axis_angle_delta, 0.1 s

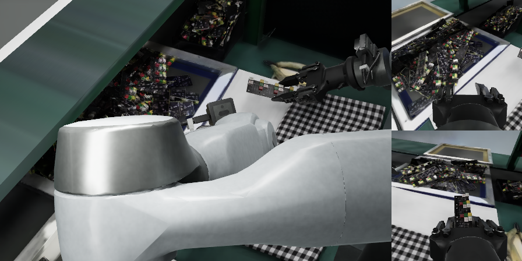R 348 -229 83, 81 16 -57, 26 -96 10, 39. L 435 11 123, 53 -44 -72, -66 -76 -2, 50. Camera 149 550 889, 30 -56 -77, -88 -47 0

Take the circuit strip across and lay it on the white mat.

right position: 2.5 -1.0 -1.2; rotation: 0.45 0.63 -0.63 8.7; gripper: 0.0
left position: 2.3 0.2 -2.0; rotation: 0.52 -0.85 0.11 8.6; gripper: 5.1
